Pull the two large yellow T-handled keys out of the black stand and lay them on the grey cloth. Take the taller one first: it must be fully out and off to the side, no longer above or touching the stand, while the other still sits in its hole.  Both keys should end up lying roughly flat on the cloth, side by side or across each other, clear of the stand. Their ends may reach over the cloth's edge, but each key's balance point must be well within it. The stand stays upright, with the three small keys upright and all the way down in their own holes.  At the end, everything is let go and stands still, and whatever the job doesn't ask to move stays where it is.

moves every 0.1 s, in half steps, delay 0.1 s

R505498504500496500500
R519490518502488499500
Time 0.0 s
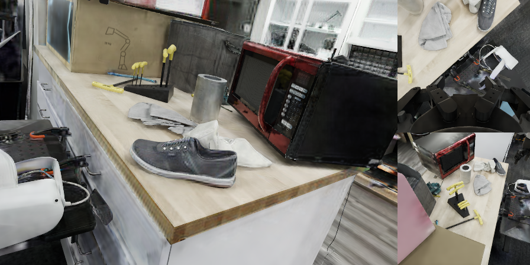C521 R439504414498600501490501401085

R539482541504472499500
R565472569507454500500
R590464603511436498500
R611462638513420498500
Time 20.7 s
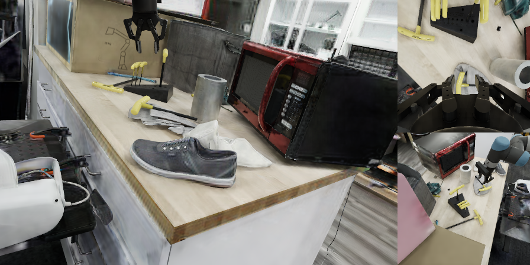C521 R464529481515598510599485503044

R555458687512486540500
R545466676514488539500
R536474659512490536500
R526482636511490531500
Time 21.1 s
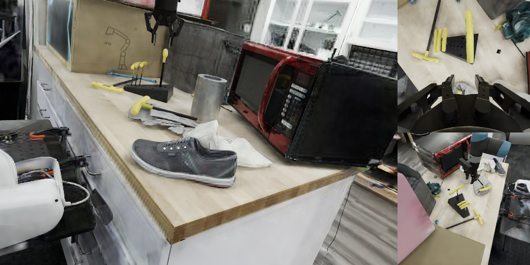C521 R471525500500599515600499507044

R518488610508492526500
R511492582506494520500
R505496554504496514500
R501498531503498508500
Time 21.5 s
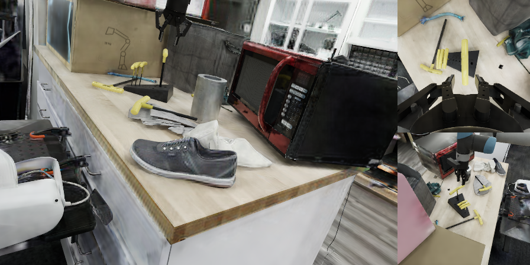C521 R474523515487597518599511511044

R499498517
R498498508
R496498505
R498498504
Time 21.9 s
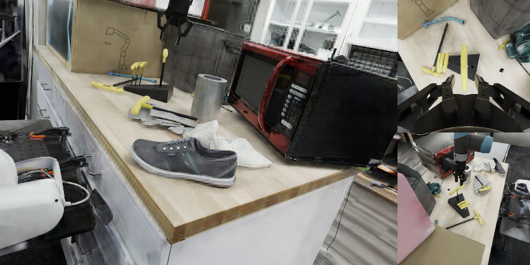C521 R474523517486597519599512511044

hold
hold
hold
hold
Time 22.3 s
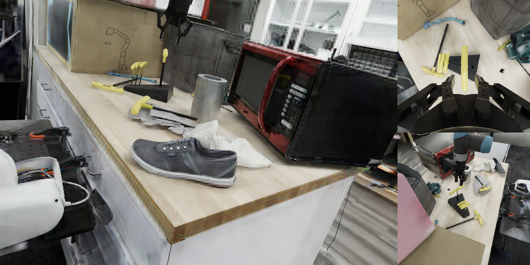C521 R474523517485597519599513511044

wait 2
R497508507500500500492
R496514515500500500492
R496522522500500500492
R493528526
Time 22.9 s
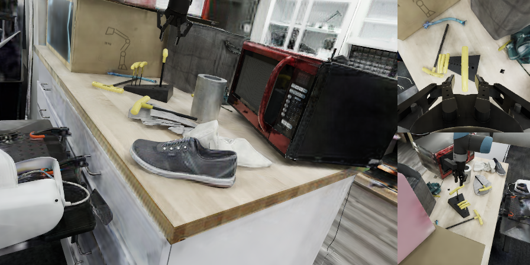C521 R473524518485597519599513511039

R495534525
R493538522
R495540518
R493544514
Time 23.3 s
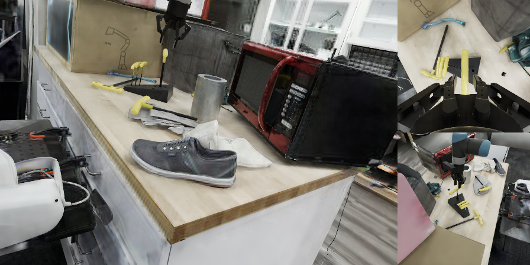C521 R473527521485597519599513511036

R495542511
R494540509
R496534505
R495528503
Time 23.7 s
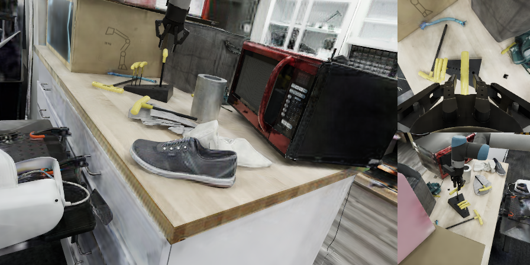C521 R472531523486597519599512511036

R497520502
R497514499
R497510499500500500464
R499508498500500500464
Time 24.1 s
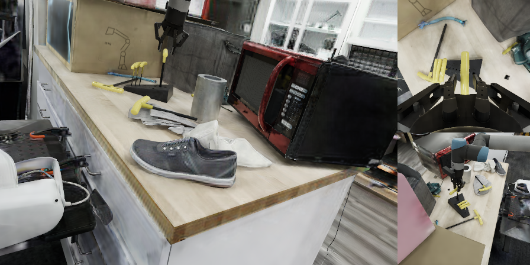C521 R472533523486597519599512511036

R499506498500500500464
hold
R500500500500500500474
R500500500500500500482
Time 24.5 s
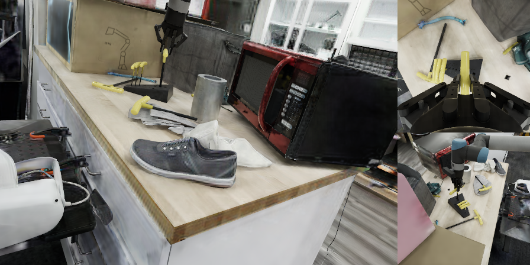C521 R472534523486597519599512511018

R500494500500500500482
R500488500500500500482
R500476500
R500464500
R500454500
R500448500
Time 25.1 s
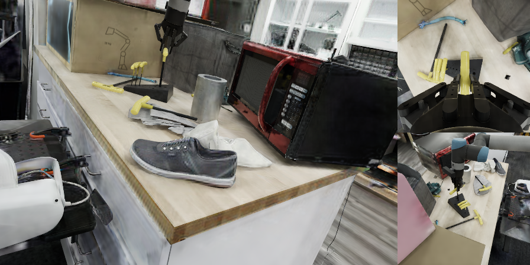C521 R471533523485597519599513511018

R501444502
R503442501
R503440501
R503440501
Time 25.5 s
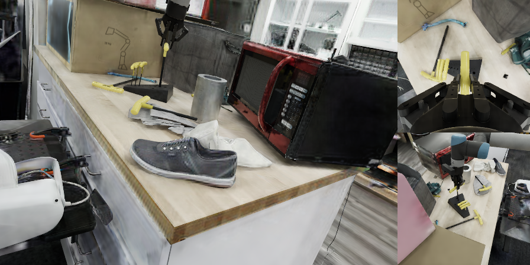C521 R471527523485597519599513511018

R503440501501500490490
R503440501500500478490
R503452501498500479490
R504450499499500469490
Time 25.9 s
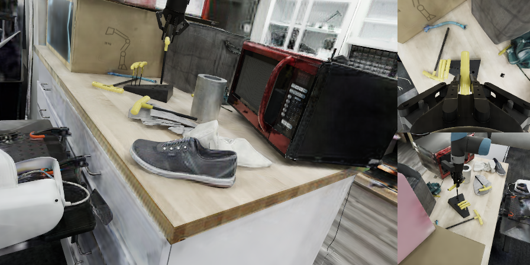C521 R472522523488597519599510511018

R504450499499500462490
R504458499499500467490
R502468499501500476490
R502476499502502484490
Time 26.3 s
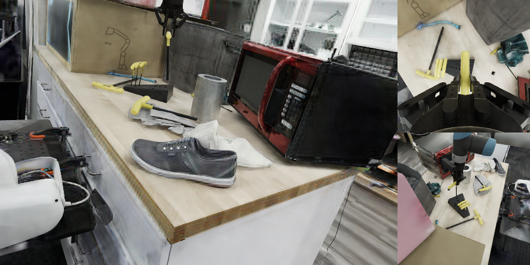C521 R472517523502598518599496512018

R502484499502502492490
R502488499
R500490500
R500492500
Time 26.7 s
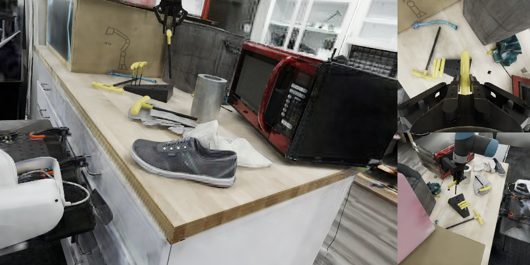C521 R472516523505598518599492511018

R499494498
R500496500
hold
hold
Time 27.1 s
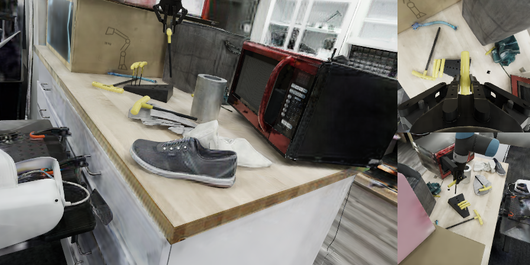C521 R472515523506598519599492511018

hold
R503500493
R508498476499504496490
R518494447498508489490
R527490410498516482490
R533488372498522475490
R534488338496530469490
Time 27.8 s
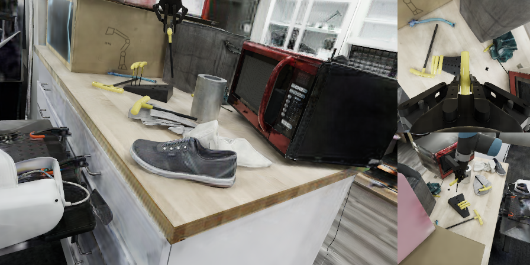C521 R474514516511598518599487507018

R530492307497534463490
R522498281496540462490
R511506264497542459490
R499514253496544457490
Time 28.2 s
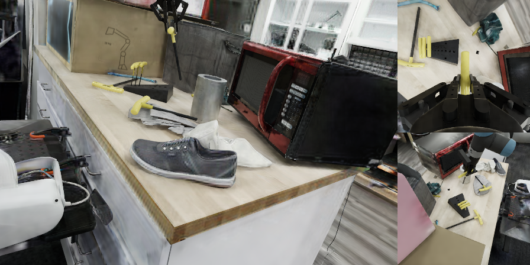C521 R477513496526596514597474495018

R485522253496544457490
R473528261497544459490
R465534278497542463490
R461536305498538468490
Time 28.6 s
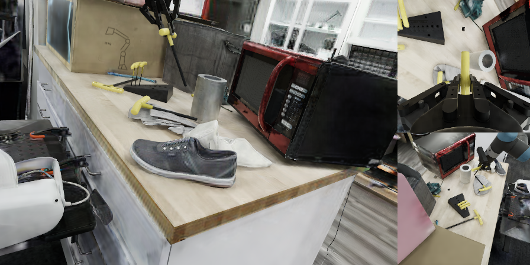C521 R475515464546589505587456477018

R462534338498532472490
R471528380498524479490
R479520422498516487490
R488512453500508493490
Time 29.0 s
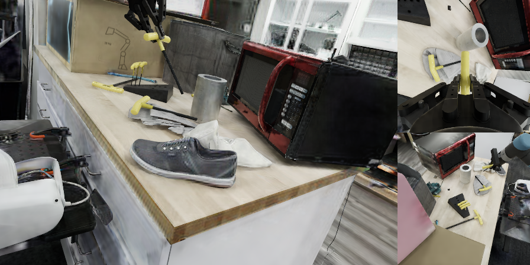C521 R471518446556583499578447467018

R495508474
R498506487
R500504493
R499504496
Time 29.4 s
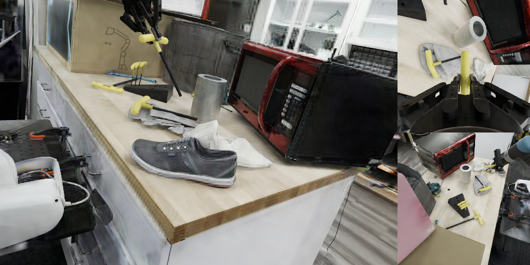C521 R470519443557582498577446466018

R501504497
hold
hold
hold
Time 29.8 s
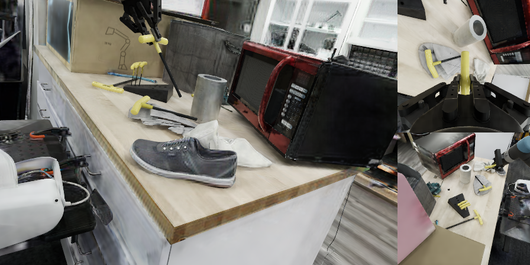C521 R471519443557582498577446466018

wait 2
R502510503497498495490
R506522506496496491490
R510532508494492484490
R510534508494492484490
R510538508493492483490
R510542508495492482490
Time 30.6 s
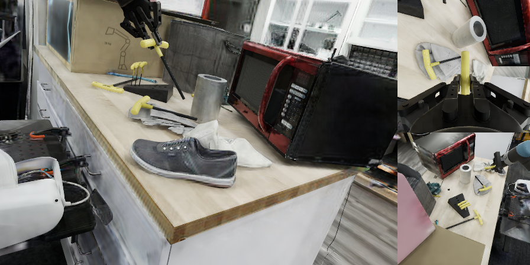C521 R472523444562579498574441469018

R510544508494490480490
R508540509495492482490
R508542509493490483490
R507542507493490483490
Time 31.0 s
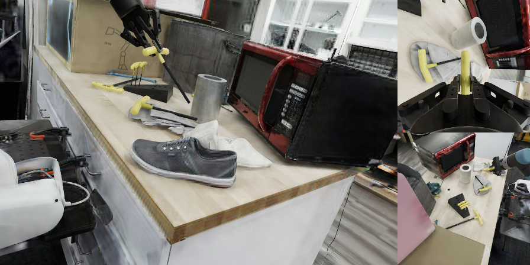C521 R473527445568573499570434473018

R507546507493490483490
R507542507494492484490
R507542507494492484490
R506544506493492483490
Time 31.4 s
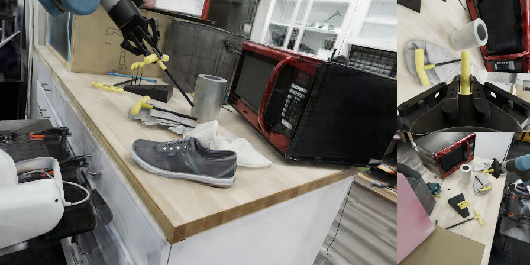C521 R474532445573569500567429477018

R506546506495492482490
R506542506494492484490
R506542506494492484490
R504542507494492484490
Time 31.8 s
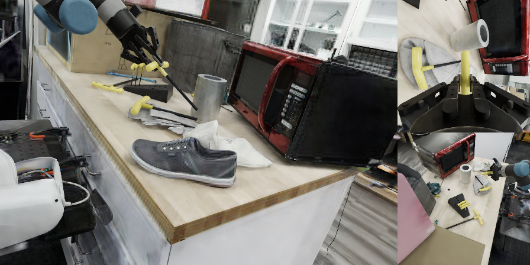C521 R475537446577563501562424481018

R504546507493492483490
R503542505494492484490
R502542503494492484490
R502544503496492486490
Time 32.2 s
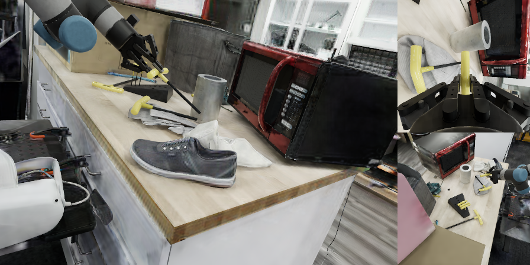C521 R476542447581558502558420484018

R502546503494492484490
R502542503496492486490
R502544503496494486490
R502544503497494488490
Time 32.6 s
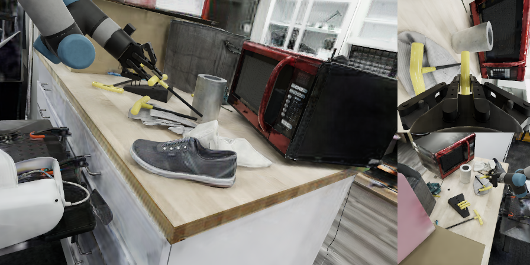C521 R476547447584554504554417487018

R502546503497494488490
R501542502495494489490
R499544503495494489490
R499544503496494491490
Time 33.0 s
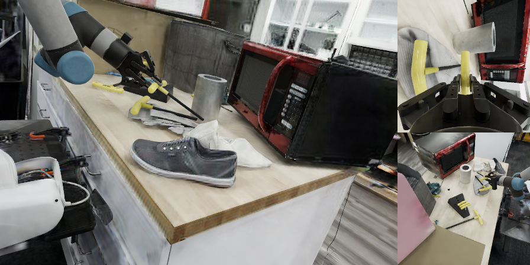C521 R477553447587549505549413490018

R499548503496494491490
R498542501497496492490
R498540501498496494490
R498536501
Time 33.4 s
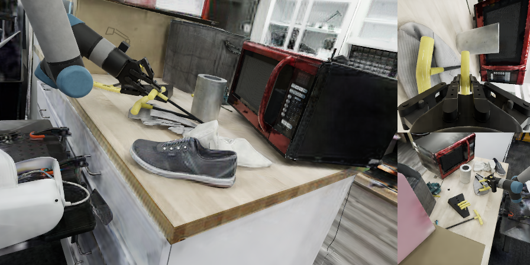C521 R477558447589545507546411492018

R498530501
R498524501
R498516501
R500512500
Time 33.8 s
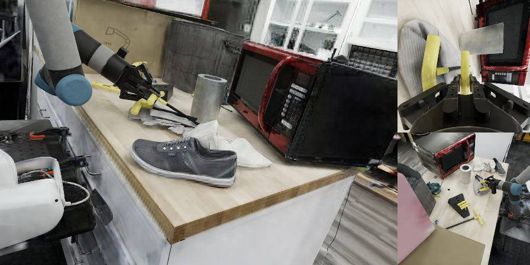C521 R477561447589544507545411493018

R500506500500500500514
R500504500500500500511
R496500501498500501511
R493498500498500501511
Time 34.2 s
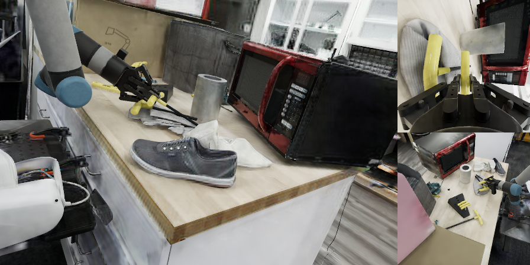C521 R477561447589544507545411493019

R484492498498500501509
R477488498
R470482498
R466480499
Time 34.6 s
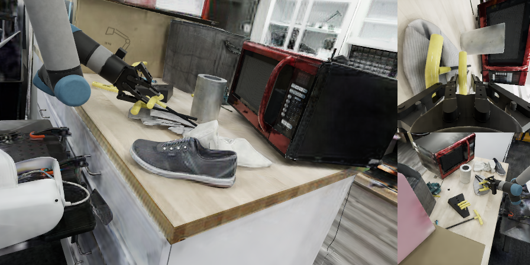C521 R475561447589545507545411493029

R466478499499502513500
R466478499499502527500
R468472499498502540500
R470468498498500547500
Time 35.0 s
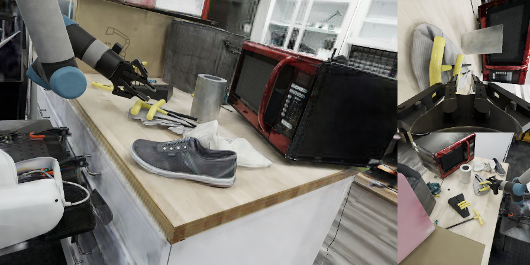C521 R471558447586551506551414494029

R477472498498500540500
R482466498498500537521
R486462497499500534521
R490464499498500530521
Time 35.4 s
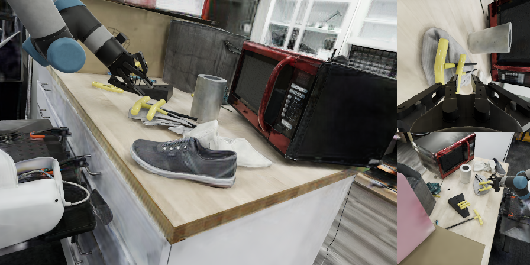C521 R469555447577563506564423495029

R492458498498500530538
R493456500498500530529
R496458501498502526517
R496456501499502524535
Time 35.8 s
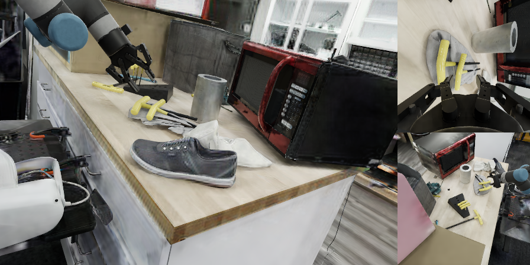C521 R467551447567574505574433496059

R497454499499502524526
R498456501500500522518
R500466500500500514518
R500476500499500510509
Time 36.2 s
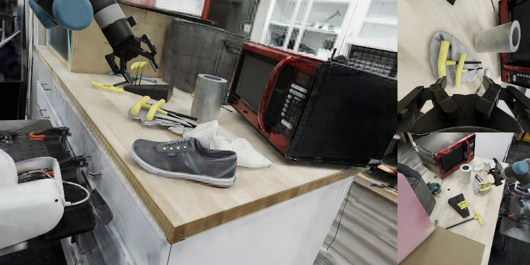C521 R467547447560580504580440496081

R500484500
R501490502
R501492502
R501492502
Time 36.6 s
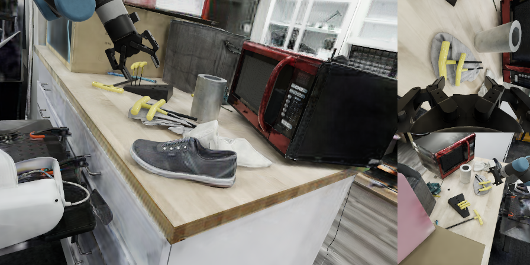C521 R467545447558582504582443496085

R503494501
R501496502
hold
hold
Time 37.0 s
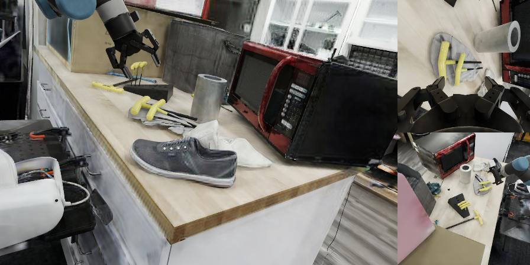C521 R467544447558582504582443496085

hold
hold
hold
hold
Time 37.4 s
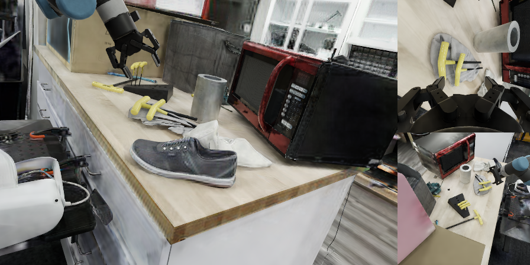C521 R467544447558582504582442496085

hold
hold
hold
hold
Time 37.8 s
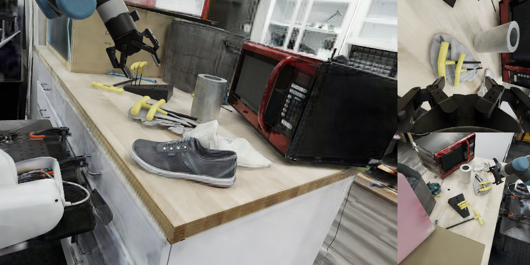C521 R467544447558581504582442496085

hold
hold
hold
hold
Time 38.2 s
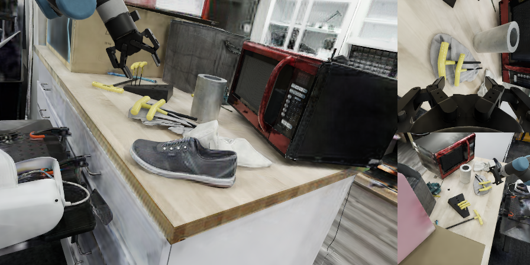C521 R467544447558581504582442496085

done
